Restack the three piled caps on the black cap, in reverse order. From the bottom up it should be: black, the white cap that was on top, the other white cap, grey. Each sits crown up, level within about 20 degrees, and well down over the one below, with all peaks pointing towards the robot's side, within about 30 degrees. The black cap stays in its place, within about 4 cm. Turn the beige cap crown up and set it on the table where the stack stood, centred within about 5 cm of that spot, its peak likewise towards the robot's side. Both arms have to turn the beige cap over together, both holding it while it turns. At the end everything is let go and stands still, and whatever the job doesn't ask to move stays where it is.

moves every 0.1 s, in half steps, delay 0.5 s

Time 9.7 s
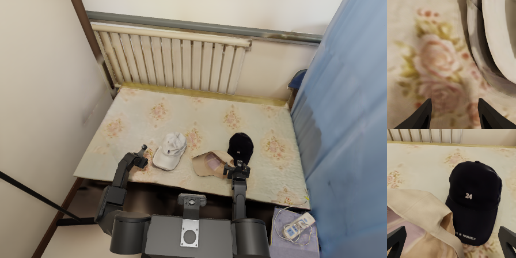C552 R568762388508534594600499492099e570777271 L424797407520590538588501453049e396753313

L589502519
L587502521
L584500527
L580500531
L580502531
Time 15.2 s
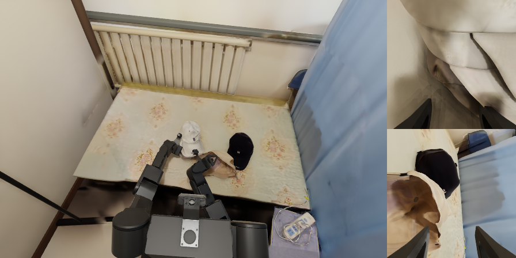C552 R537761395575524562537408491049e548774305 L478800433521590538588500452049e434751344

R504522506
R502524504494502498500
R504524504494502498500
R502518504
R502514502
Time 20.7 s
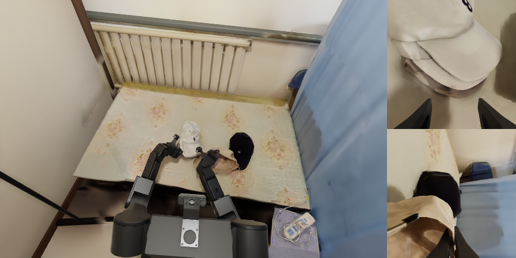C552 R546764411560523577528404506004e560771310 L485778417558569543573481434049e424761328

R494494498e508496506 L499514456508514473500
R496496498e508496506 L498516458508512473500
R496496502 L498516460508512471500
R506494504 L499520456506512472500
R506498502 L500522464505510476500
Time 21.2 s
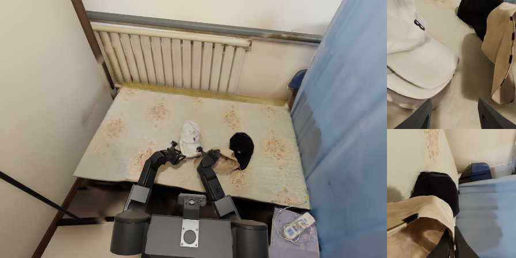C552 R546763411560522577528404505004e561771310 L490774408579545542556474422049e421765319

R504500502 L502524470505508480500
L501524480503506488500
L505524490498502492500
L508522496
L508520500
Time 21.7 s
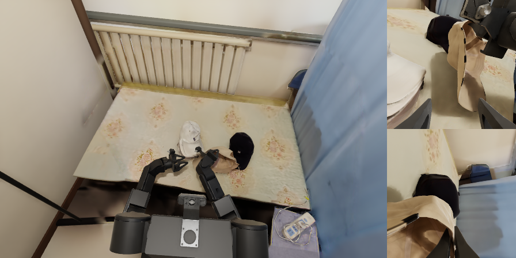C552 R544762411559522578529404505004e561771311 L495773397593517533536471411049e420767314

L506516500
L506516502
L506516502500500498500
L506512502
L500506504
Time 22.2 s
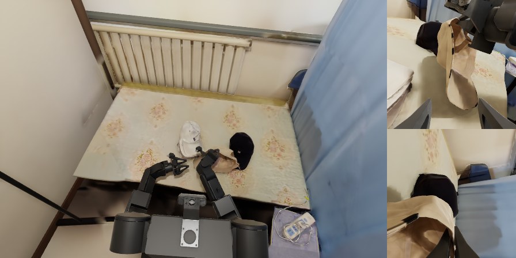C552 R545762411559521578529404504004e562771311 L497776394595508529530471409049e422768314

L496500502
L496500502
L494500502
L496500502
L496500502
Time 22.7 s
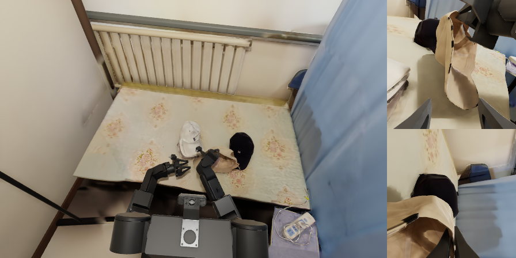C552 R545762411559522578529404504004e562771311 L500780394596507528529470409049e425768314

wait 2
L510502507
L527506514
L539504518
L541500514
L531504508500500500500
L522508503
L520506501
L522504503
L522502505
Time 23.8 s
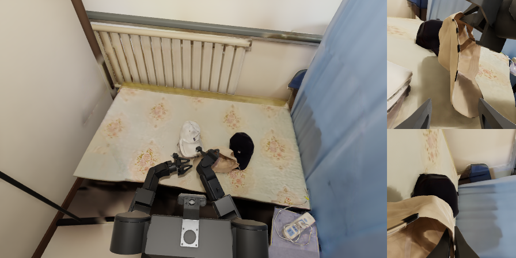C552 R545762411559522578529404505004e562771311 L504780398595507529530471409049e427768317

L522502505
L522504503
L518504501
L512502497502502500460
L508502496502502500460
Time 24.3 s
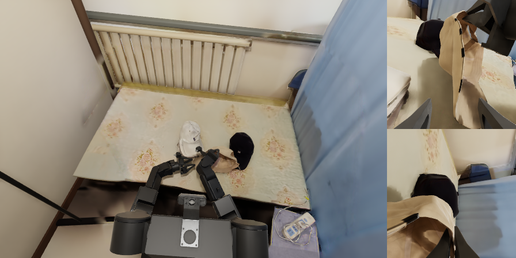C552 R545762411559522578529404505004e562771311 L507781399595507530531471409049e430768319

L506502496500500500464
L506502498500500500484
L506500498
L506500498
L504500498
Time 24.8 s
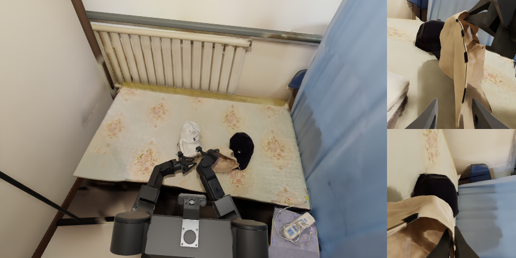C552 R545762411559522578529404505004e562771311 L510781401595507530531472409026e432767321

L504500498
L504500498
L504502498
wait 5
R500488498502500502496 L502486498
R500476498504498504496 L502474496502500504496
R502464494511494509496 L498456496510496507496
R500456492517492515496 L496446494517492511496
R501456486521490519496 L495440488521492513496
R503460484521490521496 L493442484521492515496
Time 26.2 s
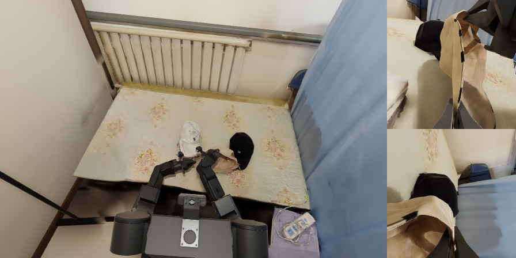C552 R546762411560522577529404505004e562771311 L510781400595507530531472409004e432767320

R503464480526488525496 L493444480525492521496
R505462480530488526496 L493438480529490524496
R505464478530488526496e518510467 L493436476532488526496
R505466478530486526496e516508467 L494438474529488524496
R505468478530486526496 L498440470529490524496
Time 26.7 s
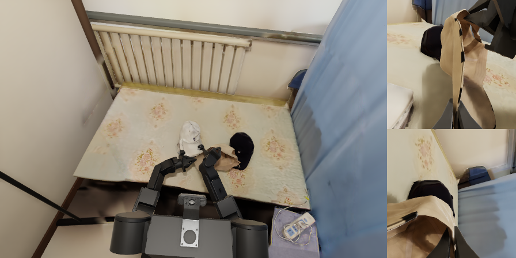C552 R547755410553519583540408496004e565771309 L510771399592515537539486409004e432770316

R507470478528488526496 L500442470529490524496
R505470480528488526496 L502446470529490524496
R507472480530488526496 L502446470529490524496
R507476480528488526496 L504448468527490524496
R505478482528488526497 L504452468527490524496
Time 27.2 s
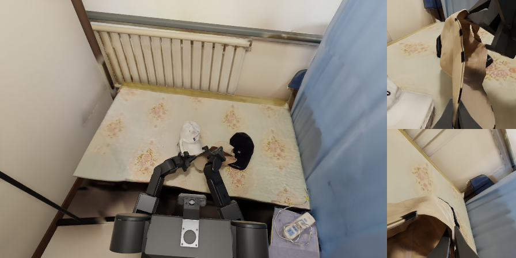C552 R548748407541510591560422482004e567773302 L509759396583524550547515413004e432771311

R505478482528488526497 L506454468527490524496
R503480484528490526497 L506456468527490524496
R503480484528490526497 L506460468527490522496
R499484486528488526497 L504464470527490524496
R499490488526488527497 L504468470527490524496
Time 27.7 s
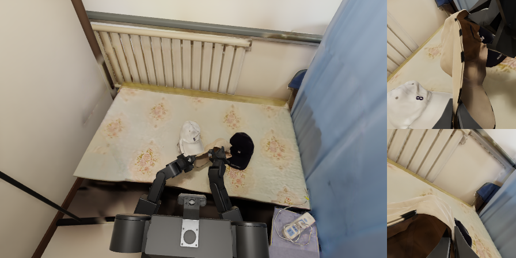C552 R549743404529496596579445474004e568775295 L510747391570529565549548427004e433772310

R499494490526490527497 L506470472526490525496
R498496494526490529497 L506472474526490525496
R498498494526490529497 L507474476528490526496
R498498496524490529497 L509476475528490526496
R498500498524490527497 L509480477526490527496
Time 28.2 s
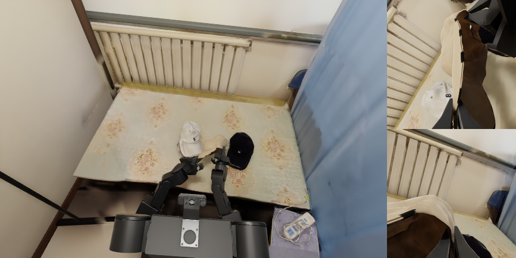C552 R549738402520477595592472474004e567776291 L511738384555525579541574447004e435772311

R496504500524490527497e490500503 L507486480526490527496
R496504500524490527496e492500506 L507486482528490526496
R492504502524488527496 L505492482528490528496
R490502507526488527496 L503492486528490528496
R489506511526490527496 L503496490528490528496
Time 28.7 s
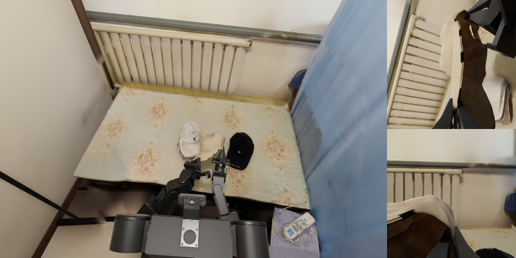C552 R548736401517459590598501482004e564777289 L513732378540516590526592471004e437771314

R489510513524490527496 L504500492528488528496
R489514513522488527496e494494526 L506504494528488528496
R491516513522488525496e500494528 L506508496526490529496
R491514513511492513496 L498508500515494519496
R493514514509494512496 L498510502513494517496
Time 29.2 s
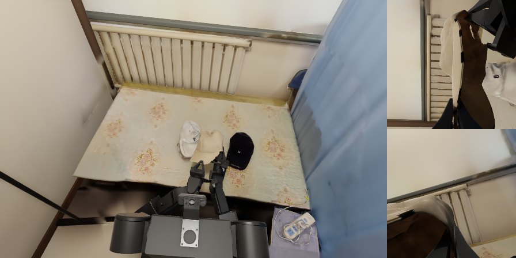C552 R547736400520443579596529496004e561777290 L516730373528502596505600496004e438769319

R493512512517492519496 L496510500519490521496
R493512514513494515496 L496510502517492519496
R491514515509494514496e506492528 L496510506515494517496
R495514512511494515496e510490527 L496510504515492517496
R493510512506494506526 L492508506511494511496
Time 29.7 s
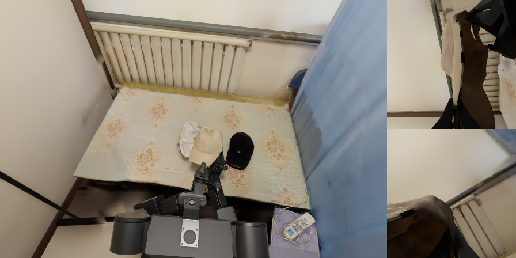C552 R545736401527432569587547513004e559776297 L519730370520487597484597517004e438766325

R498510508500498500526 L492504506504498506496
R502508502498500498521 L488504507
R502508502 L486502509
R502506502 L486504509
R502506502 L486502509
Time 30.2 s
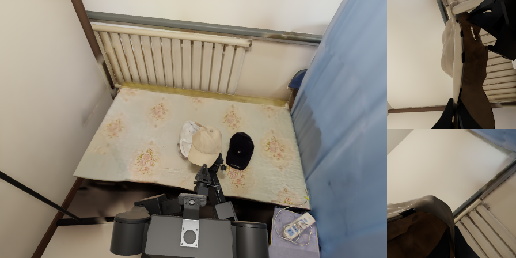C552 R543737403532428562579556524006e559775301 L520732370517477596472592527004e438764328

R502504500 L488502507
R502502500 L494500504
hold
hold
hold
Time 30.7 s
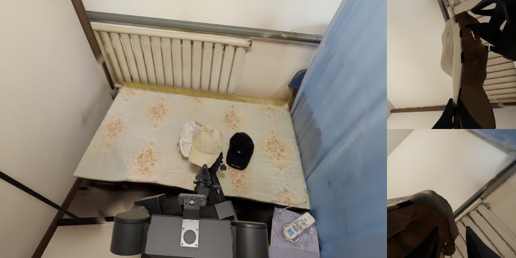C552 R543738404532428562579556524029e559774302 L520732370517477596471592528004e438764329

R493516486
R486532475
R478544467496502492527
R472552466493502484527
R475532479495504476516e521502487 L482506505
R482514495494506466500e532496500 L465512510498498500496
R486500501496504464500 L441522516498494502496
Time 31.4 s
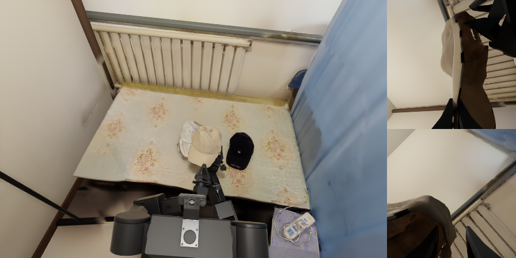C552 R543739402532427561579556525029e560775301 L519732370517476596470591528004e436764329

R490494505496506472500 L433524516498494498496
R488490503499504478500 L441526512
R488488503499502480500 L439534512494496500496
R490488503499504476500 L437532512494496500496
R490486501501504476500 L429532514494494500496
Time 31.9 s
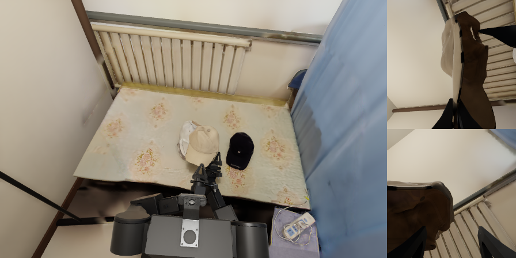C552 R537747398518425564591537518055e563775297 L513734372516476596468591528004e430762328

R490484499501504478500 L429532514494496500496e436490462
R488484501501504478500 L431532514494496500496e439488460
R488482499501502478500 L429536514494492500496
R488482501501502478500 L429536516496494502496
R490482499501504476500 L429538518496494502496
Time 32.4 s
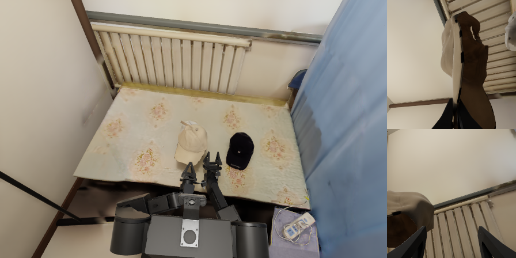C552 R535748399504426567598517513055e568774297 L497740377512477597468591526004e415759324

R488482501501504478500 L427542518492492504496
R488482499501502478500 L429542518492494502496
R488482501501502476500 L429538516496494502496
R490482499501504478500 L425542516494492504496
R488482499501504478500 L425546518492492502496
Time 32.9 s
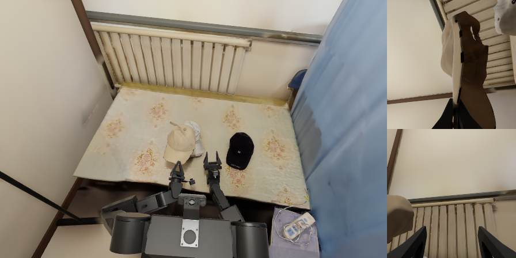C552 R532748399492429570600498509055e572774298 L483744380510478597468592524004e402755318

R486482499501502478500 L427542516494494502496
R488482499501502478500 L425540518494494502496
R490480501503504478500 L423542517494492504496
R486480499503502478500 L423542517494492504496
R486482499501502478500 L425542516494492502496
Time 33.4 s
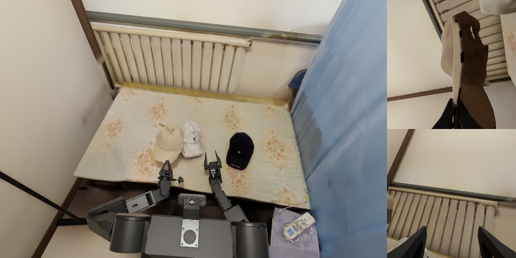C552 R530749400479435573597475506055e577772298 L465751385506481598467592520004e389747312

R490482499501504476500 L423542517494492504496
R488480499501504478500 L423542517494492502496
R488480499501502478500 L423542517494492502496
R486482497501502478500 L421542517494492504496
R488486499501502478500 L421542515494492504496
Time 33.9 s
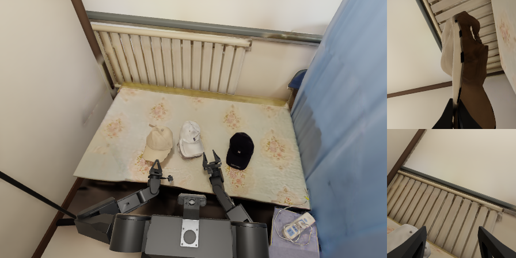C552 R527749400468444576589455504055e582770299 L449758390503483598466592517004e382741308

R486488499501502478500 L419542515494492502496e491496479
R484492499501502476500 L427552512494494502496e499506480
R486496499500502474500 L430564510494492502496
R488496497501502480500 L446562507494492502496
R486504499501502476500 L468562502496494500496
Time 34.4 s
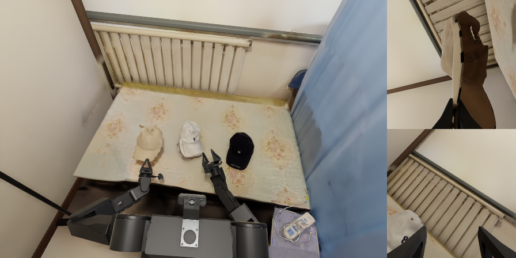C552 R525750401460455580577436502055e588767300 L432764395499485599465593514004e378737305

R480516499498504468500 L492564498
R482528501498504466500 L504550496
R484534499498504466500 L502534492
R482548501496506466500 L504516492
R484556503496506466500 L506514492
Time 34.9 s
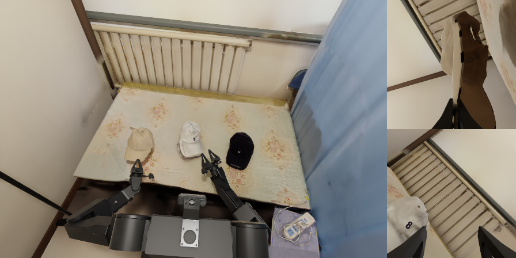C552 R523753401454466582562422502055e592765302 L419773398497486599462592512004e377736303

R484568505496506466500 L506514492
R486572507496506466500 L506514492
R488546505495504480500 L506512494
R486544505495504480500 L506508496
R480544505498504474500 L504504498
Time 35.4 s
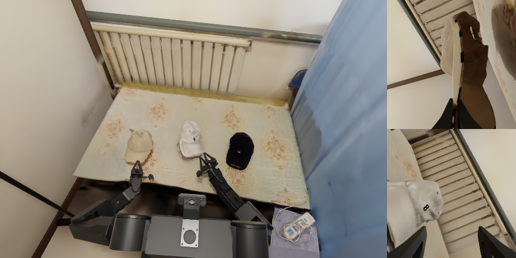C552 R518765401451486586532405503055e594763304 L418778399495487599463592511004e380740303

R480538505497502482500
R473526516497502490500
R471518526499502490500
R468514530499502490500
R473510524500500494500
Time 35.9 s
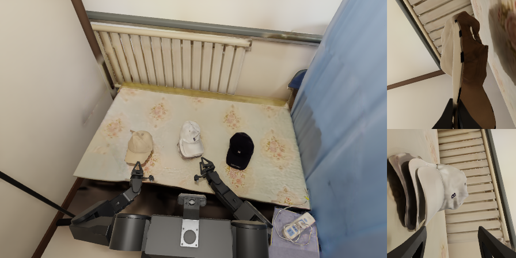C552 R518779402453501588509401506055e593762305 L418779398496488599463592510004e380740303

R479504521
R481500519
R479494519
R477490517
R477492517
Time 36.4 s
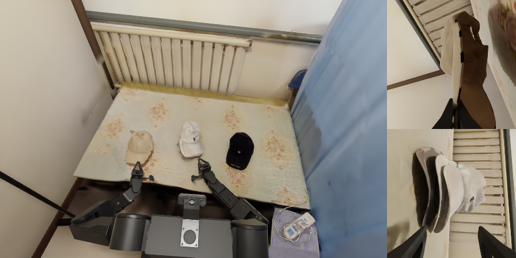C552 R515787405456509589497400508055e589763310 L418780398496488599463593510004e380740303

R479492517
R481492513
R482490507
R484490503
R484490503
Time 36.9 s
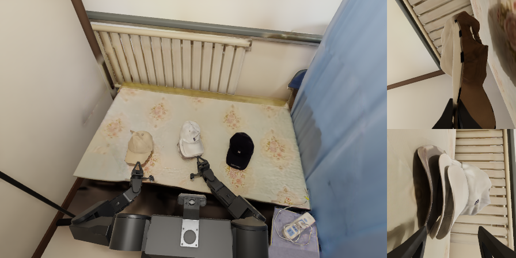C552 R513789409456510589496400509055e586763313 L418780398496488599463593510004e380740303

R484490503
R484490503
R488490503
R494494502
hold
hold
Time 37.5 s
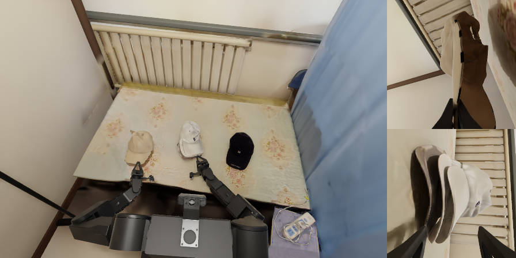C552 R512789411456510589497400509055e585762314 L418780398496488599463593510004e380740303

hold
R495492512
R489486523502500500500
R486486533
R486492531
R490498529
R492498529
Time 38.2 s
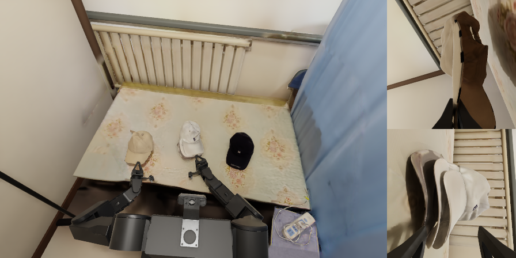C552 R510787411455509589497400508055e583762316 L418780398496488599463593510004e380740303

R492494531
R490492533
R497494520500502500460
R503494510500502500460
R506492504504502504460
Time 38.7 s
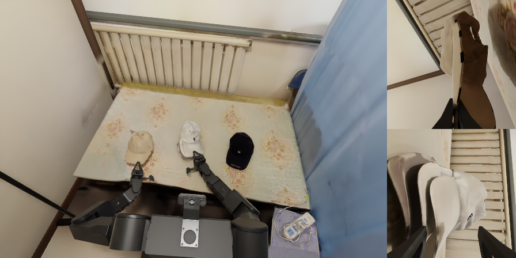C552 R507785418455508589497400507055e580761320 L418780398496488599463593510004e380740303

R506486502508500506478
R506486502508500506495
R504484500510502505495
R502468500512502507500
R500460498510500507496
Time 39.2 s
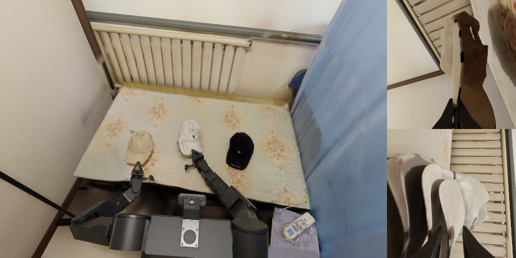C552 R504783422455507589497400506014e576760324 L418780398496488599463593510004e380740303

R502434498512500507496
R502406496517500509496
R502390496515500509497
R510394499512500505497
R512414499510500503497
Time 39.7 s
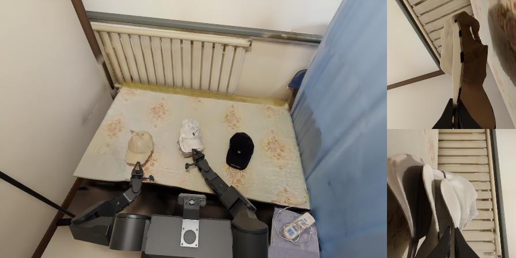C552 R505778423455497589501400497004e577760324 L418780398496488599463593510004e380740303

R510440499506500504497
R510470499
R512484499
R514490501
R514488501
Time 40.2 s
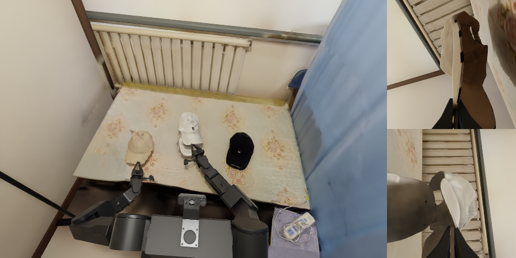C552 R503761422455489588504401490004e578759325 L418780398496488599463593510004e380740303

R512488499
R514488501
R510492501
R504496500
R500496500
hold
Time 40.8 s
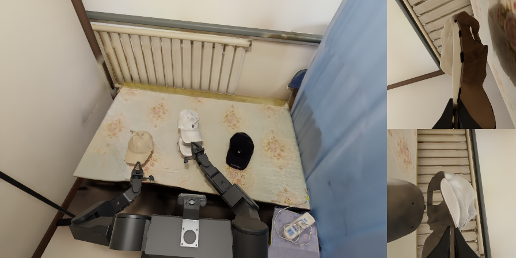C552 R503756422454488588506401489004e580758325 L418780398496488599463593510004e380740303

hold
hold
hold
R520500493500504500497
R539502488500510500497
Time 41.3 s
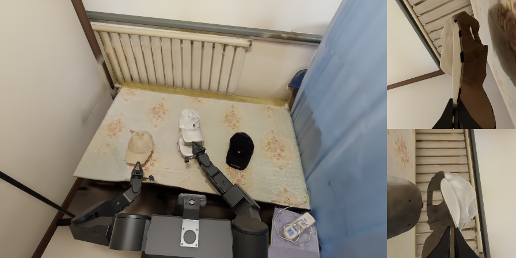C552 R504755422455487588506401488004e581757325 L418780398496488599463593510004e380740303

R561506478502514500497
R568518472500514500497
R558522470500512498497
R558514472502512498497
R560506472502514498497
R568508470502516498497
R570514468502514498497
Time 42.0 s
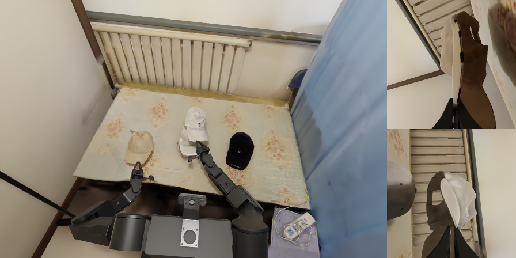C552 R515754420463485592506401486004e586757321 L418780398496488599463593510004e380740303

R568514468502514498497
R568514470502516498497
R568510472502516498497
R568512472502516498497
R568512470502514498497
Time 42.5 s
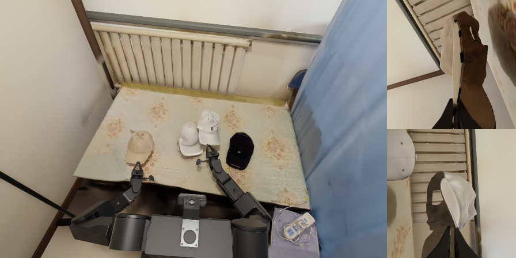C552 R532755415475483595503401483004e595758312 L418780398496488599463593510004e380740303

R570514470500514498497
R570514470500516498497
R570514472502516498497
R568518472502516498497
R570524472500516498497
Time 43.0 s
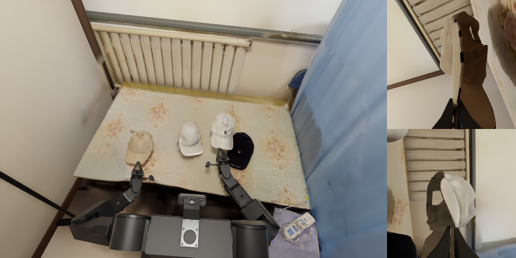C552 R549755409488480597501402480004e602758302 L418780398496488599463593510004e380740303

R564526472498514496497
R555546477496512496497
R545562481498510496497
R529562490494508496497
R518568495490506499497
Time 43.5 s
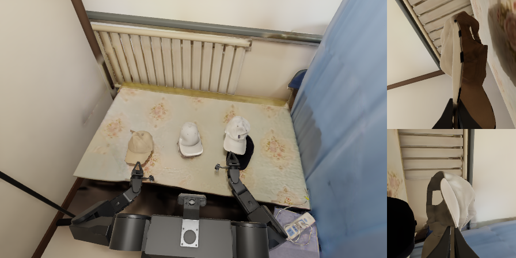C552 R567756403502477597498403477004e607757293 L418780398496488599463593510004e380740303

R502558496
R498560496
R498560494494502498497
R498554494494502498497
R494548494494500498497
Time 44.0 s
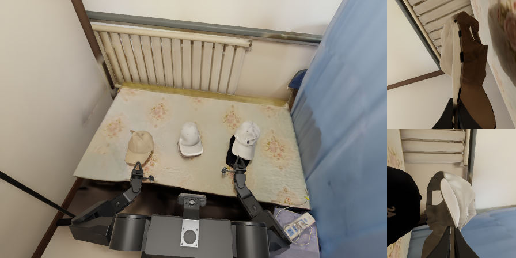C552 R577763400509477597495403477004e609757288 L418780398496488599463593510004e380740303

R492544494494500498497
R492542494494500498497
R490542495494498500497
R490542495494498500497
R492538494494500500497
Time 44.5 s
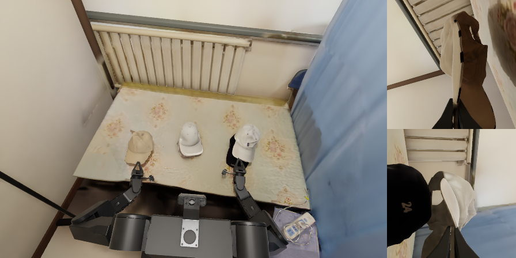C552 R578769400510476597496403477004e606759288 L418780398496488599463593510004e380740303

R492532494
R490524495
R490522495
R490522495
R492520494
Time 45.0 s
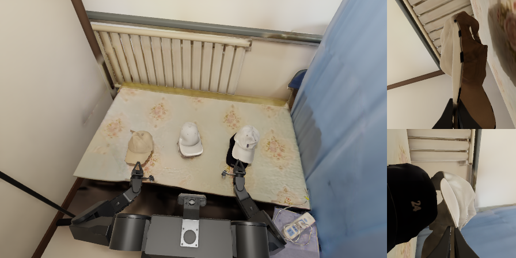C552 R578773400510477597495403477004e605760289 L418780398496488599463593510004e380740303

R494514496
R498506498
hold
hold
hold
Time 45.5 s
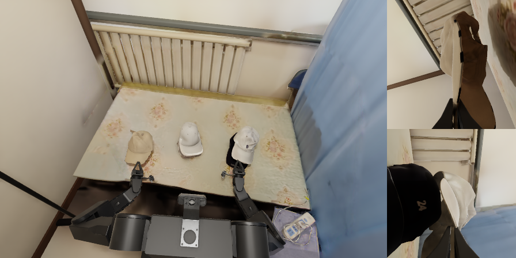C552 R577775400510478597496402479004e604761289 L418780398496488599463593510004e380740303

R494508496496500500497
R490516495492498502497
R488522495492498502497
R490522497494498504497
R494522500
R500526502
R502524502
